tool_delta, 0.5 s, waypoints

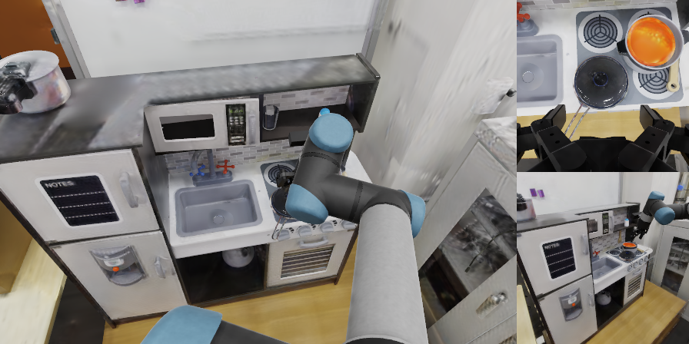R 122 644 570, -5 93 37, 99 0 14, 85. Camera 815, 1 72 69, 100 -1 0

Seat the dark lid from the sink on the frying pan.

R500499497500500500501
